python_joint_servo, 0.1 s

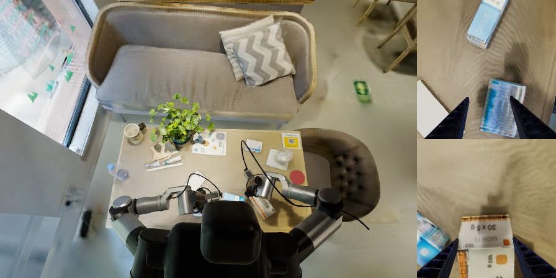R joints -59 -67 83 -115 -57 57 -51, 299 -223 52, 15 9 -99, 54 -84 1, 75. L joints -35 47 -60 -131 41 73 86, 217 35 92, 9 -40 -91, -97 -23 0, 59. Camera 69 32 1355, 38 1 -92, 3 -100 0
right.servo_j([-1.036, -1.173, 1.452, -2.002, -0.989, 0.994, -0.881])
right.gripper.move(0.075)
left.servo_j([-0.606, 0.824, -1.050, -2.281, 0.715, 1.273, 1.496])
left.gripper.move(0.059)

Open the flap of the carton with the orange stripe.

right.servo_j([-0.909, -1.273, 1.441, -2.115, -0.734, 0.839, -0.761])
right.gripper.move(0.072)
left.gripper.move(0.060)
